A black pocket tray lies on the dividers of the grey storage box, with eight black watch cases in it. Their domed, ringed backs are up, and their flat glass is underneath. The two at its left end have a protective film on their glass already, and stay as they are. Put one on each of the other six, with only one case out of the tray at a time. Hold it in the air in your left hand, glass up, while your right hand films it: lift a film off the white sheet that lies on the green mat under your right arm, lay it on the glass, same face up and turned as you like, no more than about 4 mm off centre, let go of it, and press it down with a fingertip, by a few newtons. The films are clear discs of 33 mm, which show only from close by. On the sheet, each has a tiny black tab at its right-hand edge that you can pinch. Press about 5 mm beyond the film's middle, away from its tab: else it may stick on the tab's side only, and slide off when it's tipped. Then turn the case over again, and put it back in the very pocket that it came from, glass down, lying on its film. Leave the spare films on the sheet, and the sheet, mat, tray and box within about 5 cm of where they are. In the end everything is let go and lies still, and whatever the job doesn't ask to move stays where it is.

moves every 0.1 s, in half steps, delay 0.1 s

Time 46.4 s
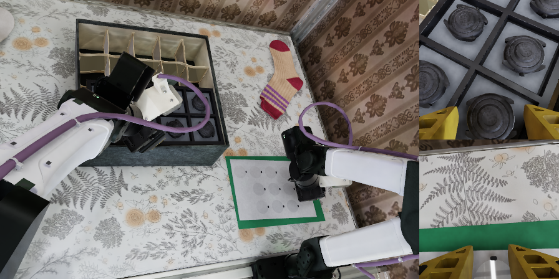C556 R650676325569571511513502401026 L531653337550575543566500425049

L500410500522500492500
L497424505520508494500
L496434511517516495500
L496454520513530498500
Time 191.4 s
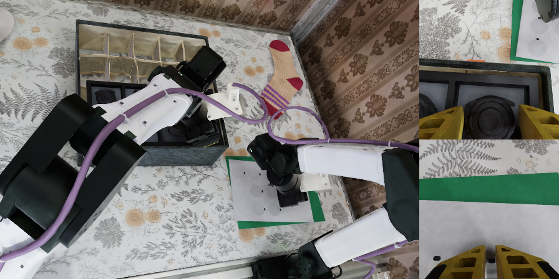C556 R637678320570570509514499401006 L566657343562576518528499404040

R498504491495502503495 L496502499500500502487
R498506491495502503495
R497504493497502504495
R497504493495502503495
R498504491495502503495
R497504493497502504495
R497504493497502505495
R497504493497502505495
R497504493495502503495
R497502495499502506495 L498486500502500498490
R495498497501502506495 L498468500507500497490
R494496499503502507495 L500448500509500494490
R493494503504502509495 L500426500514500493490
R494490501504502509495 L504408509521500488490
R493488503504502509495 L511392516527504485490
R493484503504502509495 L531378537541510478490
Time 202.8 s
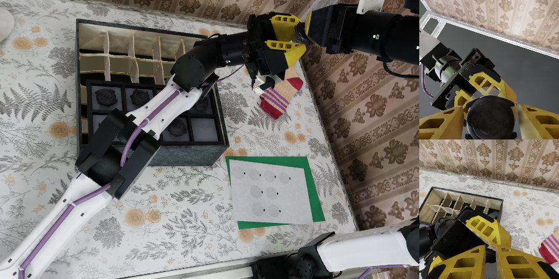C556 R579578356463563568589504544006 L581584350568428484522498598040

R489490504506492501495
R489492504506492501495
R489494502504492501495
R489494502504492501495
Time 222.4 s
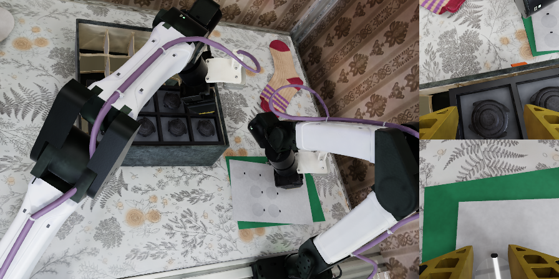C556 R635676330569572505504502400026 L564648358564576507503507400049

L491500492492508498500
L493496486493506496500
L495494487493504496500
L496494491493504495500
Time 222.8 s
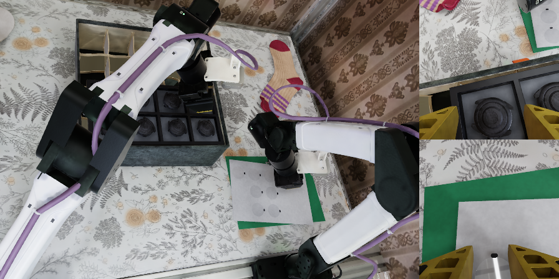C556 R635676330569572505504502400026 L563649359564577505501506400049

L496494491493504495500
L497494493495502495500
L499498496
hold
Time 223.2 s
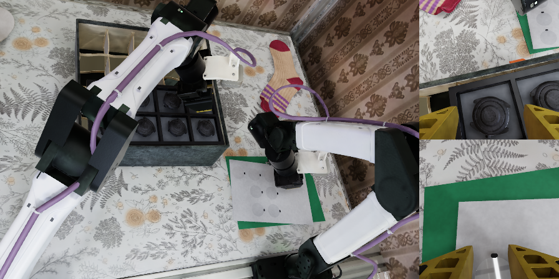C556 R635676330569572505504502400026 L563648358565576503500504400049

hold
hold
hold
hold
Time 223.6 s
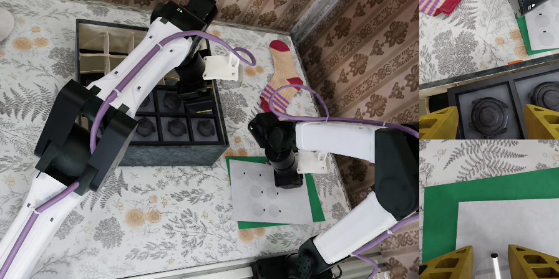C556 R635676330569572505504502400026 L563648358566575502500503400049

L498510502500496502500
L497518505500492502500
L495524505498490502500
R500502500 L497510514502488498500
R500504498498500500500 L500492520509490498500
R500506498 L500484520509490498500
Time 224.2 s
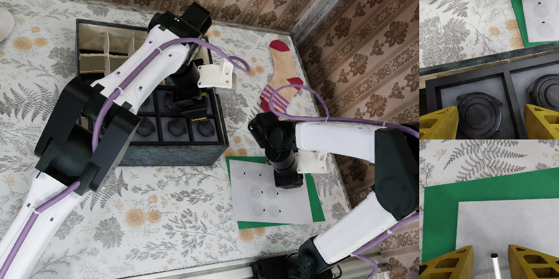C556 R635676330570572504504502400026 L562655356564577499501498400049

R501506496496500499500 L499486514506492499500
R501506496 L498490512504492501500
R501506496496500499500 L498492510504492501500
R501506496 L498496510504494501500
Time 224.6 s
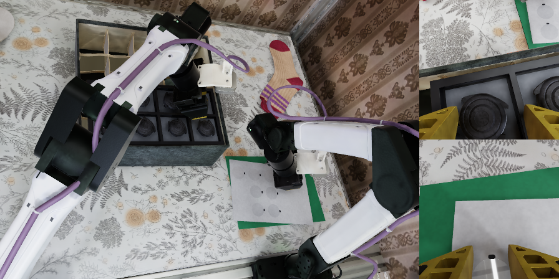C556 R636677330570571503504500400026 L562655357565576500502499400049

R501506496 L498498510504494503500
R500506498496500499500 L496500509504494503500
R501506496 L496504509502494502500
R501506496 L496506509502494502500
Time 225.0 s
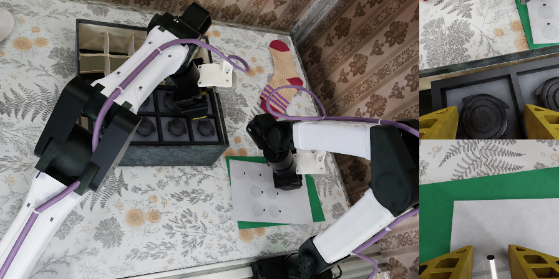C556 R636678330570571502504499400026 L563655357565576501502499400049

R501504496 L496510509502494502500
R501504496 L496512509501494504500
R501504496 L496514509499494504500
R501504496 L496516509499494504500
R500504498 L496516507499494504500
R501504496 L496516507499494504500
R500504498 L496516507499494504500
R501504496 L496516509499494504500
R501504496 L496516509499494504500
R501504496 L496516507499494504500
R500504498 L496516507501494504500
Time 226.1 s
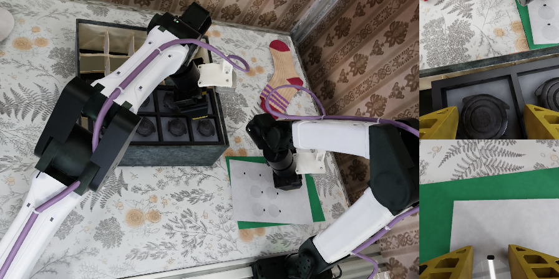C556 R636678330571571502504499400026 L563655358565576501503499400049

R501504496 L497516505
R501504496 L495514503
R500504498 L496508501
R501504496 L496508501
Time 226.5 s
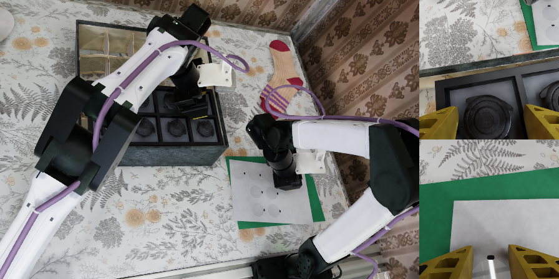C556 R636678330571571502504499400026 L563656358565576502505498400049

R501504496 L496508501
R500504498 L496506501
R501504496 L496496501
R501504496 L496488499504502503500
R501504496 L496480501506502501500
R501504496 L496472501508500502500
R501504496 L496466501508500500500
R501504496 L496458501510500500500
R500504498 L498454502511502498500
R501504496 L498456502510502500500
R501504496 L496458501510502500500
R500504498 L495460505508500500500
R501504496 L495462507508500500500
R501504496 L495466507508500500500
R500504498 L493470507508500502500
R501504496 L493476507506502501500
R501504496 L495480507
R501504496 L495486507
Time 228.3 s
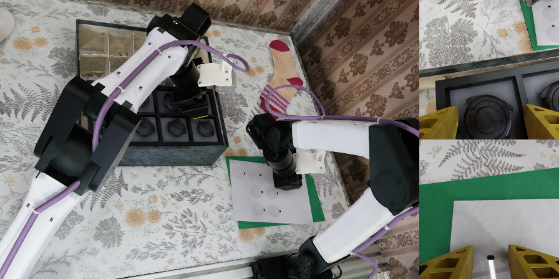C556 R636678330571571502504499400026 L562656359565576503506500400049

R500504498 L497492504502502500500
R501504496 L496498501
R500504498 L496502501500502502500
R501504496 L496506501
R501504496 L496510501
R501504496 L496510501
R500504498 L496510501
R501504496 L496508501
R500504498 L496508501
R500504498 L496510501
R501504496 L496508501
R500504498 L496506501
R501504496 L498504502
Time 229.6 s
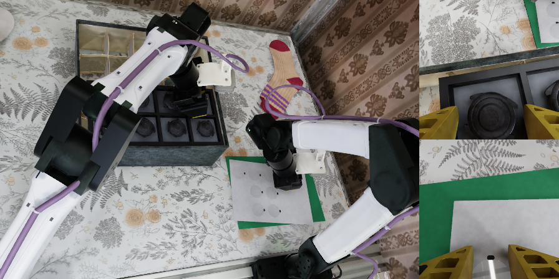C556 R636678330571571502504498400026 L562657359564576503505500400049

R500504498 L498504502
R500504498 L498502502
R501504496
R501504496500500500474 L498502502498500502492
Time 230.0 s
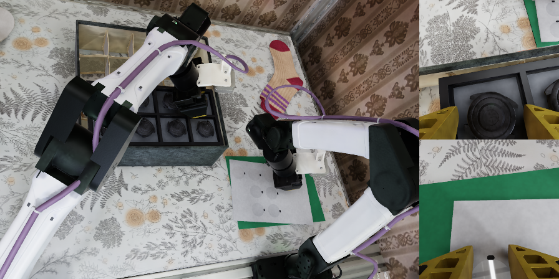C556 R636678330571571502504498400026 L562657359564577503505500400049

R500504498500500500474 L498502500498500502492
R499506496498500502491
R499506496 L498502498
R499506496 L498502498
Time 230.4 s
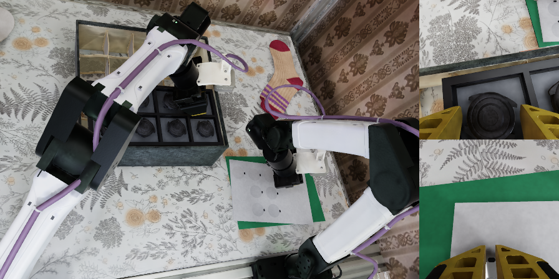C556 R636677330571570502505499400005 L562657360564577503505500400043

R499506496
R499506496 L498502498498500500483
R499506496 L498500498498500500483
R497506495 L498502498498500500485
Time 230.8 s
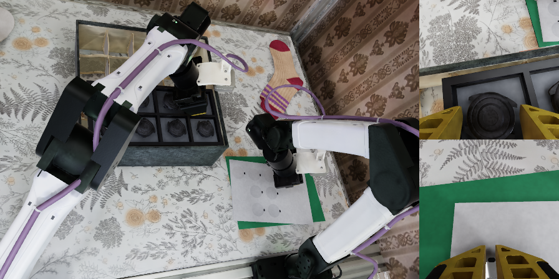C556 R636677330571570502505499400005 L562657360564577503505500400042

R497506495 L498502498498500500485
R499506496 L498500498498500500485
R499506496
R499506496
R497506495
R497506495
R499506496
R499506496
R499506496
R499506496
R497506495
R497506495
R497506495
R497506495
R499506496
R499506496
R497506495
R497506495
R497506495
R497506495
R497506495
R497506495
R497506495
R497506495
R497506495
R496504497501500504495 L498486498502498500490
R496500499 L500468498504498499490
R496498501503500505495 L500448500509500496490
R495494503505500505495 L500428500513500495490
R495492503505500505495 L503408505520500492490
R495490503505500505495 L506388509527502489490
R495486503505500505495 L521380529540506484490
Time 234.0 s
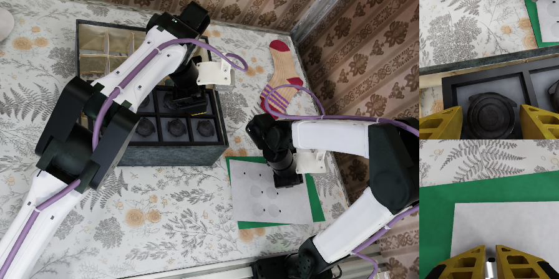C556 R636677330572570502505499400006 L562656360564576503505500400042

R495482503505500505495 L536372546555510478490
R495470503505500505495 L549360563569516473490
R495470503505500505495 L547362558567514473490
R495470503505500505495 L545366550558512473490
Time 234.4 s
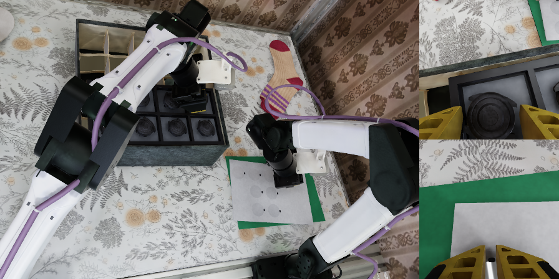C556 R636677330571570502505499400006 L562655362565576507503506400042

R495462505505500505495 L552366555563514472490
R495464505505500505495 L548370546556514473490
R495450507505500505495 L556360556567516471490
R495456507505498503495 L552370547560514473490
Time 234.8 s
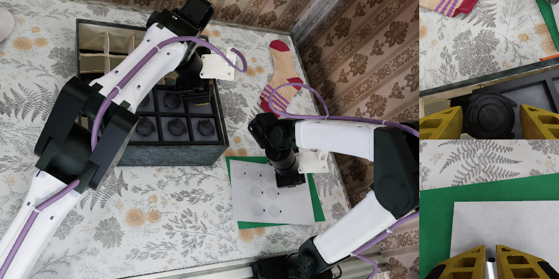C556 R636675329571571502504498400006 L564651366568572513500518402042

R495446507505498503495 L560366555569518471490
R495456505505498503495 L556372544561516471490
R491444506505490503495 L564366549569518469490
R489432506505484503495 L569364553574520468490
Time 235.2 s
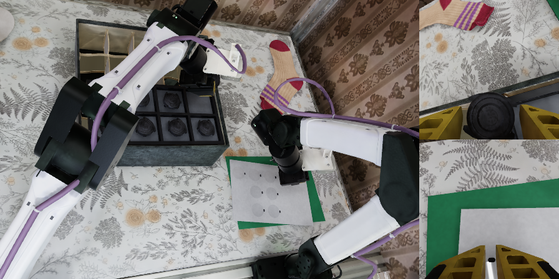C556 R636671330571571502504499400006 L566647371571567520498531405042

R489440506504484503495 L563372543565518470490
R484426507504476501495 L565370544569520471490
R480414506502466500495 L569366542575522470490
R484424507504470501495 L564370535567520471490
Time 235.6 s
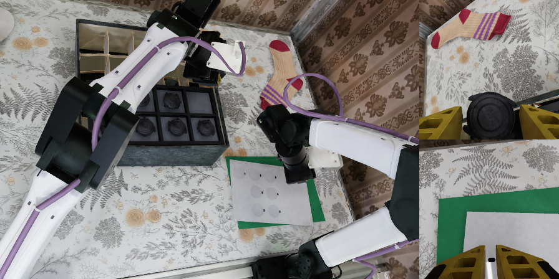C556 R634664329569572508513499401006 L570643378576559529496549413042

R486416509504468499495 L567360530571520469490
R493440507503476496495 L562366518560518473490
R486428507503470495495 L567356522569520471490
R490438508505476495495 L563368511560520473490
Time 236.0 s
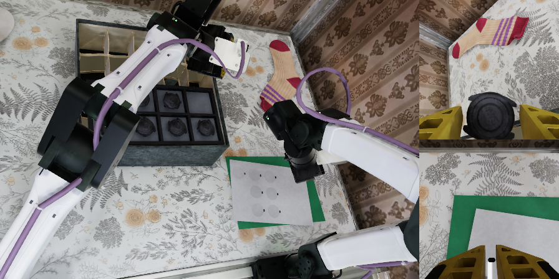C556 R633657329567573514523499403006 L572640382578552535495560420042

R488420510507470495495 L569360512569522471490
R494434509509476496495 L562364504560520473490
R490422508509470496495 L566354507569522471490
R492436509509476496495 L561362500560520473490
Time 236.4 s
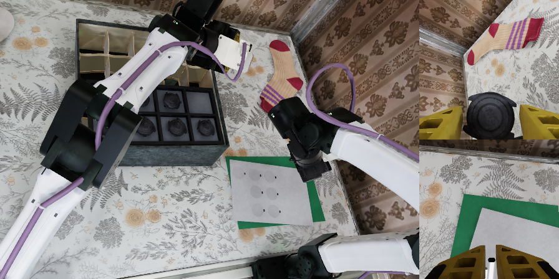C556 R631651330565573521533498406006 L574637385581545538494570429042

R494446509509482496495 L556366495554518476490
R492436509509476496495 L558356493560518473490
R494442509509480498495 L555358491558518475490
R494446511511484498495 L553364490554518476490
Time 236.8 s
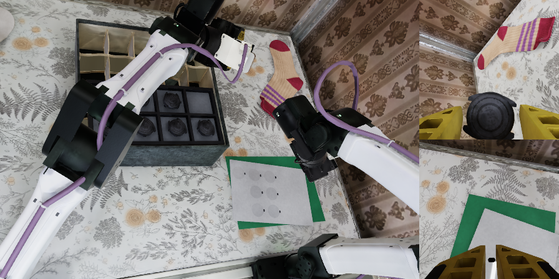C556 R630646330562573527543497410006 L577634387583538541495579438042

R492434511511478498495 L555360491560520475490
R492444509511480498495 L553366488556518476490
R488422508513472498495 L557354489567518473490
R491434506513478498495 L553356482560518475490
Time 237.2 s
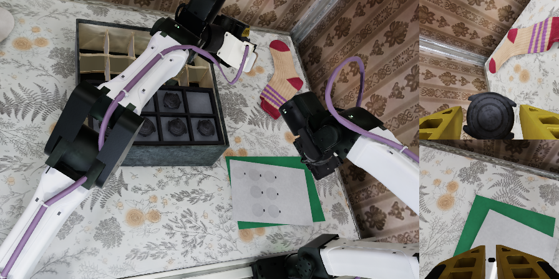C556 R629641330560574531549497413006 L578631389584533543495584446042

R495446507511482498495 L549362479554516476490
R493438507511478498495 L551358480562518476490
R493444507511480498495 L547364479558516475490
R486422507514472501495 L551354478569518473490
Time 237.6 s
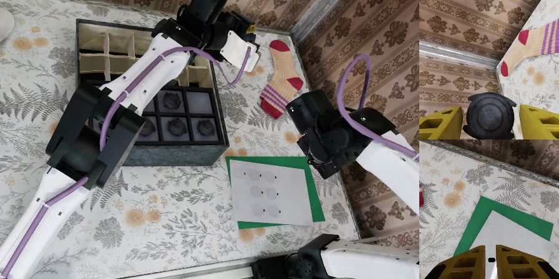C556 R628638330558574535556496417006 L580628389586527544495589455042

R491434506512478500495 L546358475560516475490
R487422505512472500495 L548352473568518475490
R491440504510478500495 L545360470562516476490
R491450504512482502495 L541364469556516476490
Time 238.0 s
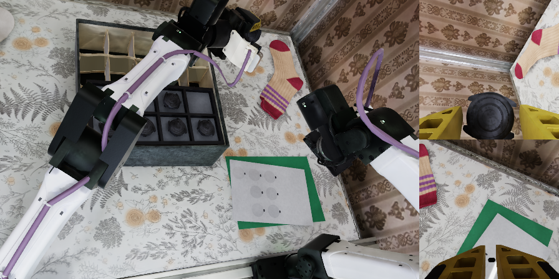C556 R626630331554573542565496424006 L582625391588518545497595468042

R489440502512476502495 L542354464564516476490
R487446504512480502495 L540358463558516477490
R487450504513484505495 L538362463553514478490
R485440503511478506495 L541354459562514476490
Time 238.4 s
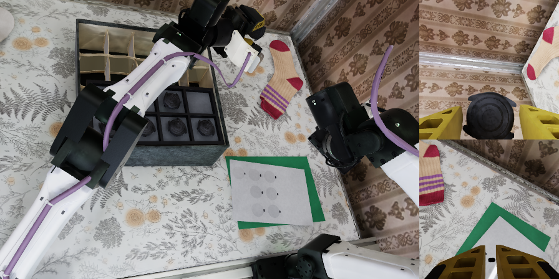C556 R626627331552573545570495428006 L583623391588513545498597476042

R487446504511480506495 L536356460560514477490
R487450504513484507495 L535360460554514476490
R485440501513478507495 L535354456562514476490
R485448501511480506495 L533356456560514475490
